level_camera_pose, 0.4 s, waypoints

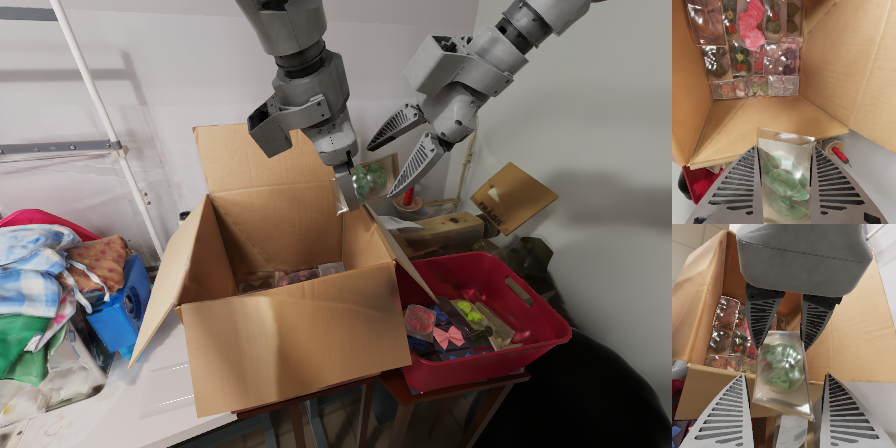R 88 177 469, -51 80 31, -29 -50 82, 99. L 22 217 464, 25 86 44, -25 -38 89, 68. Base. Camera 662, 0 53 85, 100 -1 0
R522544367449580531471450582099 L506554366525586544475462589068 B500500500

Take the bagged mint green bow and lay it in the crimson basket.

R519550369449580531471450582095 L506554366525586544475462589064
